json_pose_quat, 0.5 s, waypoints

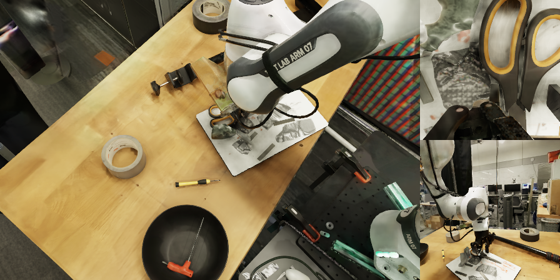R 499 78 21, 1 0 -100, 98 -19 1, 44. Camera 220 401 656, 35 -29 -89, -64 -77 0
{"arm": {"position": [0.499, 0.078, 0.021], "rotation": [0.002, 0.771, 0.637, 0.004], "gripper": 0.044}}

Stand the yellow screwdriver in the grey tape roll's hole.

{"arm": {"position": [0.496, 0.078, 0.045], "rotation": [0.001, 0.763, 0.647, 0.001]}}
